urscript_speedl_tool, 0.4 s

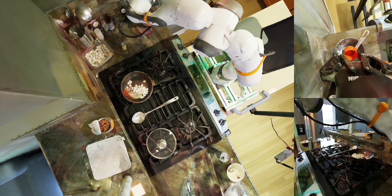R 8 997 620, 31 95 7, 26 -2 -97, 51. Camera 1058, 0 100 6, 100 0 0

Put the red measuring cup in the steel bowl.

speedl(in_tool([-0.007, 0.000, 0.026, -0.01, 0.00, 0.00]), a=5)
rq_move(223)
